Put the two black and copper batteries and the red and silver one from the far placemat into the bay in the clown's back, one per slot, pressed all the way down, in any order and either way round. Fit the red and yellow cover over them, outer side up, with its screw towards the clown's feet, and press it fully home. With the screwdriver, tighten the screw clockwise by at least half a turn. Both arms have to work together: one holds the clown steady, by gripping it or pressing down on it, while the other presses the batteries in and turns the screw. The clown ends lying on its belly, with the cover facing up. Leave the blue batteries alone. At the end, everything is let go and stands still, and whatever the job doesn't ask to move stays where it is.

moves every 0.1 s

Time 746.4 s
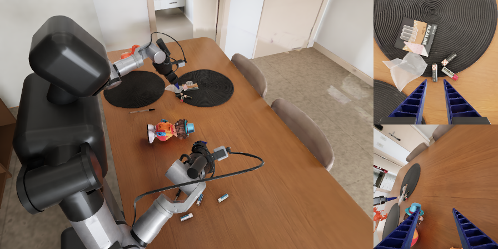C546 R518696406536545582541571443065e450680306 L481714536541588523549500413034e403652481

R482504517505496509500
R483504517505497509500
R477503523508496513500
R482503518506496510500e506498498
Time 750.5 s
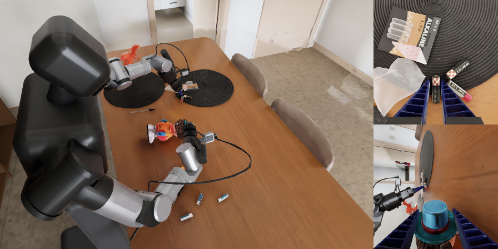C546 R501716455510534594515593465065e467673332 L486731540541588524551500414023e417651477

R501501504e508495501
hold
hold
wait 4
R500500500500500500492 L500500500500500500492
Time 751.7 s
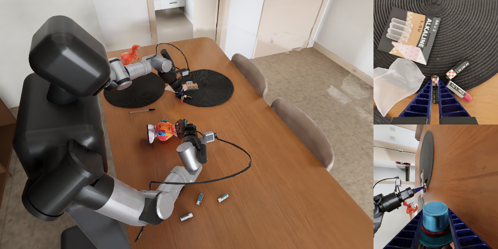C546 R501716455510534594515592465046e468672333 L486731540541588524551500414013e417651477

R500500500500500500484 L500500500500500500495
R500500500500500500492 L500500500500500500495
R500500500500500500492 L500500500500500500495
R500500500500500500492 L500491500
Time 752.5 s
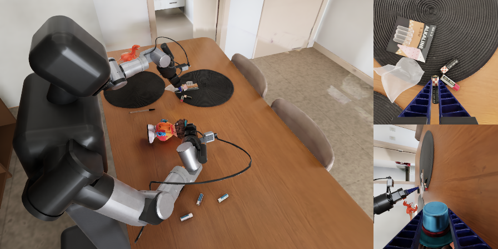C546 R502716455510534594515592465046e469672333 L486720537541588524550500414013e409652479

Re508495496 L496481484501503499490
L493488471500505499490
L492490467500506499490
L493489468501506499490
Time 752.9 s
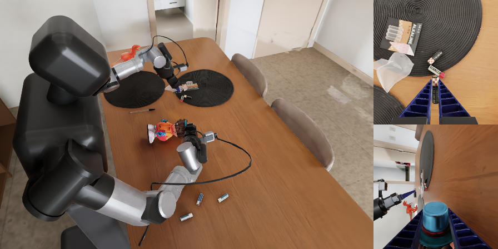C546 R502716456510534594516592465046e470671332 L483714524543588521544500410013e399657479

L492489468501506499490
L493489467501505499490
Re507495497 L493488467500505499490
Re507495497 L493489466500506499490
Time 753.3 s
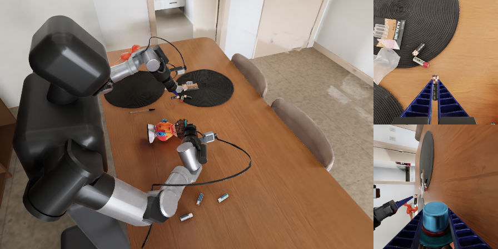C546 R502716455510534594515592465046e471670332 L481710512546587518537500407005e392659477

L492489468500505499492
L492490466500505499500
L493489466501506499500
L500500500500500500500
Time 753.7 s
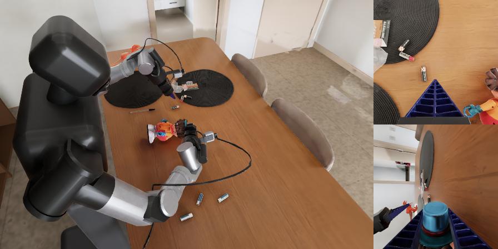C546 R502716455510534594515592465046e472670332 L480707501548587515531499405000e387661476

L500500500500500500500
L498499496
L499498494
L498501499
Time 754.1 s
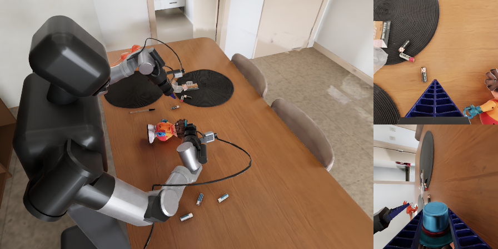C546 R502716456510534594515592465046e472670332 L480706500548586515531500405000e388661476

L498501499
L495512507498497504534
L494521513497495507534
L495522514498495507523
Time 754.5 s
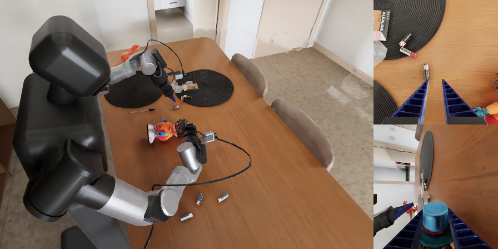C546 R502716456510534594515592465046e472670332 L478712503542590515535499406031e390661476

L497512508499497504505
L498510506499498503500
L498511507499497504500
L498511507499497504500
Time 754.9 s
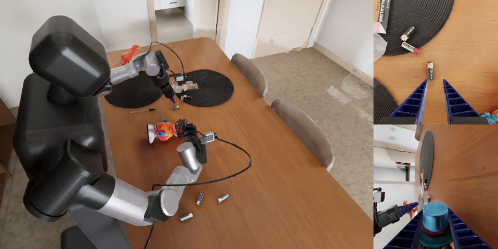C546 R502716455510534594515592465046e472670332 L477717506536592515539500408033e393661476

L498508506499498503500
L498507505499498502500
L499507504499498502500
L499506504
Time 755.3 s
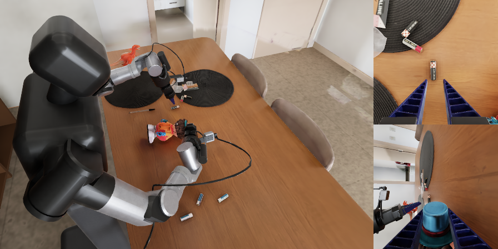C546 R502716455510534594515592465046e472670332 L476720508533593514541500409033e395660476

L499505504500499502500
L499505504
L500503502
hold
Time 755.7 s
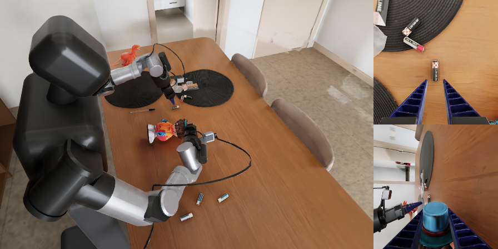C546 R502716455510534594515592465046e472670332 L475721509531594515542500409033e396660476

hold
hold
L508506504500500501490
L514512507499500501490
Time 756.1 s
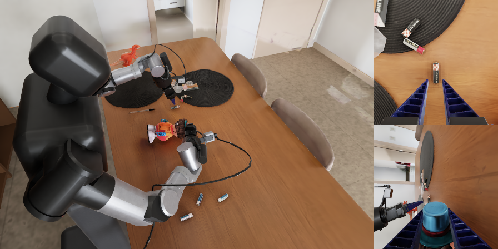C546 R502716455510534594515592465046e472670332 L477723510531594514542500409027e398660476

L516511506499501500494
L508507504
L504507502
L502509501
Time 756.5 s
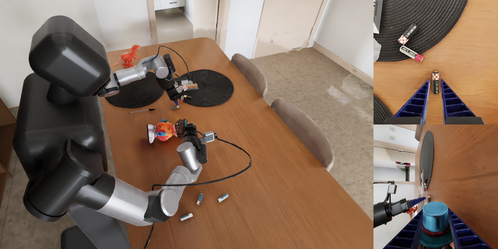C546 R502716455510534594515592465046e472670332 L480727511531594514541500409024e402660475

L501510500
L501508501
L501507501
L502506501
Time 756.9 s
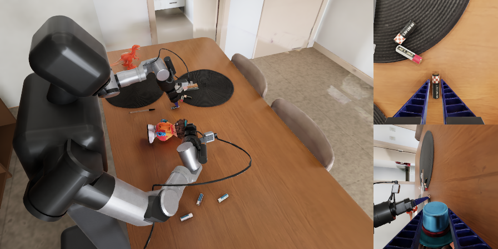C546 R502716455510534594515592465046e472670332 L481730512531594514541500409024e403661475

L502507500
L501505500
L500502500
hold
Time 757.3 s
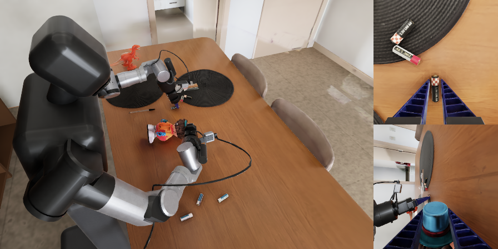C546 R502716455510534594515592465046e472670332 L481732511531594514541500409024e403661474

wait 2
L500500501500500500492
L500500501500500500492
L501500500500500500487
L501499500500500500489
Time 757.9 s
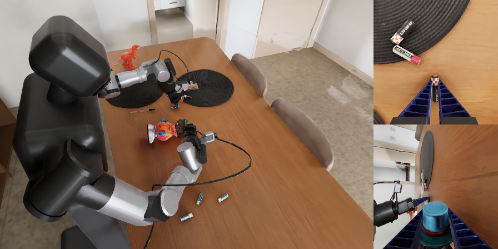C546 R502716455510534594515592465046e472670332 L481732512531594514541500409013e404661474

L500500500500500500490
L500500500500500500495
L500500500500500500495
L500491500500500500495
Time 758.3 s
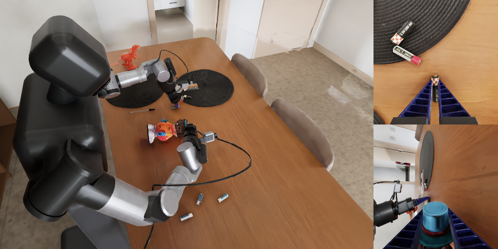C546 R502716455510534594515592465046e472670332 L481731511531594513541500409013e403661475

L500481500
L500466497
L500457491501501499490
L497462476501505498490
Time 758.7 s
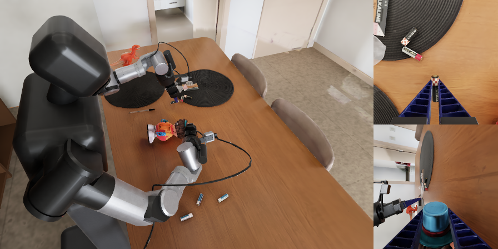C546 R502716455510534594515592465046e472670332 L481718508531594513540500408013e401659477

L493471463500508498490
L490475457500508498490
L491473458501508498490
L492478462501508498490
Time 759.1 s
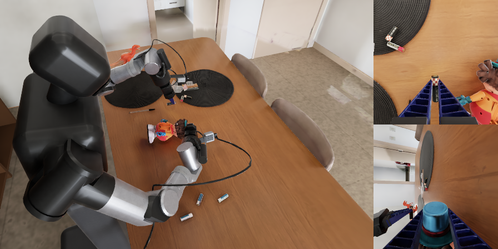C546 R502716455510534594515592465046e472670332 L477708491535593510529499404013e395659477

L493481467501506498490e488490509
L494485472500505499490e489486512
L493492471501506499490
L492496466501506499490
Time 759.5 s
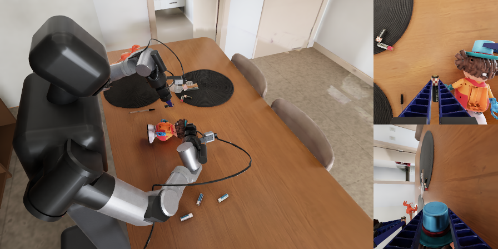C546 R502716455510534594515592465046e472670332 L475702479537592508522499402013e391657479

L492498469500506499490e493494505
L494502469500506499490e493491506
L492506469501505500490
L492507468500505500490
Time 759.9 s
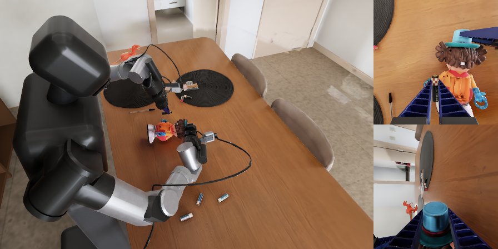C546 R502716455510534594515592465046e472670332 L473703466539592506515500401013e389656480

L495504480500504499490
L496503485e497493505
L496503484500502500490e499490507
L496503484500504500490
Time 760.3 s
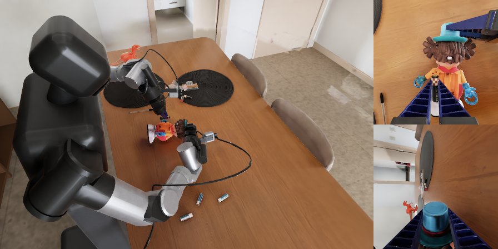C546 R502716455510534594515592465046e472670332 L472705459540592504511500401013e389655481

L497502487500503499490
L497502490
L497502490500501500490
L498502491e501493505
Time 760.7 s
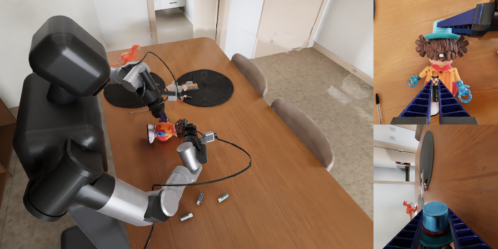C546 R502716455510534594515592465046e472670332 L471706455540591503509500400013e389655480

L499501492500502500490e501491506
L498501493
L498501493
L499500496
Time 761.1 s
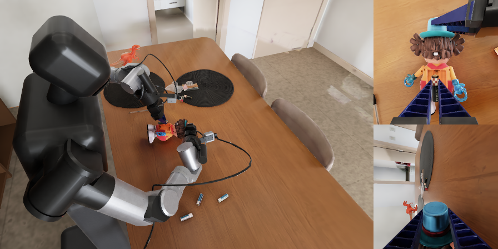C546 R502716455510534594515592465046e472670332 L470706453540591503507500400013e389654481

hold
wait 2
L501505499500501500490
L501509499500502500490
L500511499
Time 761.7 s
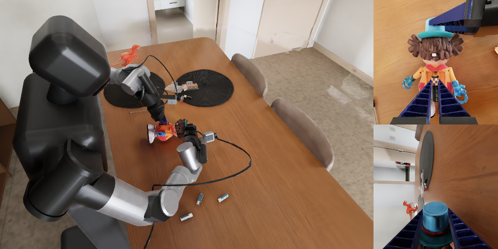C546 R502716455510534594515592465046e472670332 L471708452541591502505500400013e389654481

L499510500499501500490
L499510500499502500490
L499509501
L499509501501501501490
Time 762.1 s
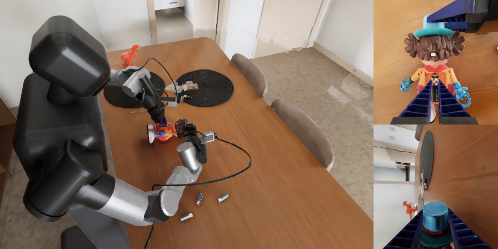C546 R502716455510534594515592465046e472670332 L471711452541591501503500400013e387655480

L499508500
L499505500
hold
hold
hold
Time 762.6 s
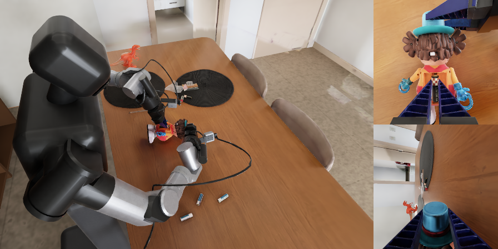C546 R502716455510534594515592465046e472670332 L471713452541591501503500400013e387655480

hold
hold
hold
L500500500500500500514
L500500500500500500508
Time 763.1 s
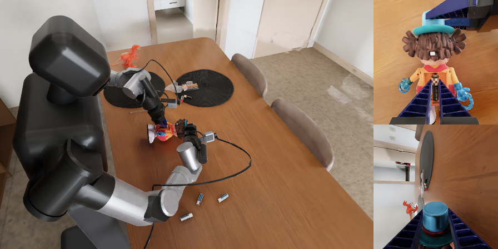C546 R502716455510534594515592465046e472670332 L471713452540591501503500400018e387656480

L500500500500500500506
hold
hold
hold
L499492500
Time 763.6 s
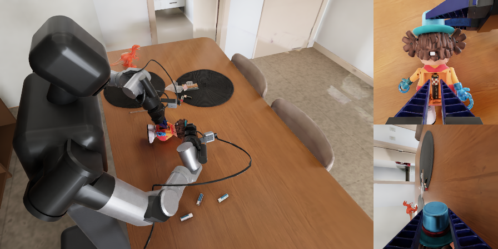C546 R502716455510534594515592465046e472670332 L470713452540592501503500400021e387655480

L499484500
L501486501
L502493501
L500498500
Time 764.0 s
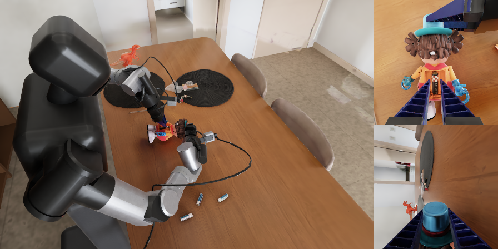C546 R502716455510534594515592465046e472670332 L470709452540592501503500400021e388654481

L501498500
L501498501
L501498501
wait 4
L499499500500499500478
L498499500500497500478
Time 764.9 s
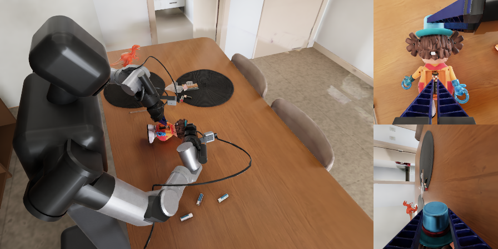C546 R502716455510534594515592465046e472670332 L470709452540591502504500400005e388654481

L499502500500498500491
L499505499
L499509499
L499510499
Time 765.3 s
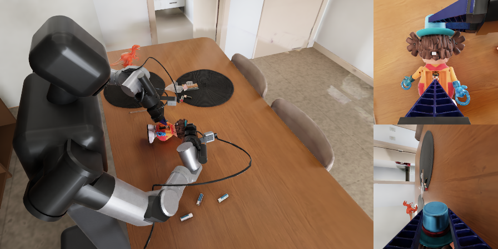C546 R502716455510534594515592465046e472670332 L470710453541591502505500400000e388655480

L499510499
L499510499
L499510500
L498510500
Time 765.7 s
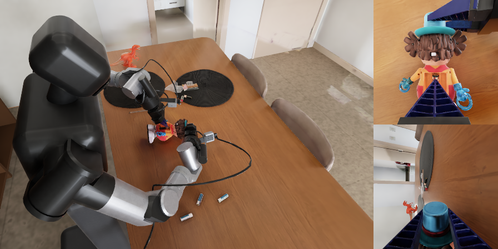C546 R502716455510534594515592465046e472670332 L471712453541591502505500400000e387656480

L497507499
L497505499
L497505499
L497505499
L497505499
L497505499
L497505499
L497505499
L497505499
L497505499
L497505499
L497505499
L497505499
L494488503499497501500
L491472507499495501500
